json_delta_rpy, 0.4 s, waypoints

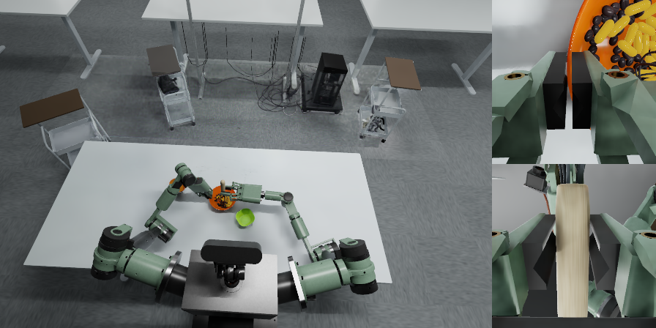R 439 87 192, 9 100 -4, -100 9 0, 21. L 464 183 61, 6 -29 -96, 0 -96 29, 3. Camera -187 -33 1391, 55 1 -83, 5 -100 2

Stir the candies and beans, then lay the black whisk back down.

{"right": {"position": {"x": 13.0, "y": 30.6, "z": -4.9}, "rotation": {"roll": -0.3, "pitch": 0.3, "yaw": 0.2}, "grip": 0.00}, "left": {"position": {"x": 0.1, "y": 0.1, "z": 0.0}, "rotation": {"roll": -0.1, "pitch": 0.1, "yaw": 0.0}, "grip": 0.00}}
